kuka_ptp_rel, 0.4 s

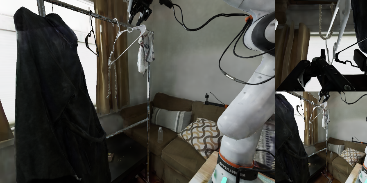R joints -5 -19 26 -74 -2 98 15, 451 231 1120, 67 10 -74, -14 99 0, 55. Camera -88 610 867, 79 -59 -18, -60 -80 -1

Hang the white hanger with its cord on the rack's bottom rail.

PTP_REL {A1 0.21, A2 1.27, A3 -0.13, A4 -3.79, A5 -0.81, A6 4.90, A7 0.13}
GRIP(36.6)
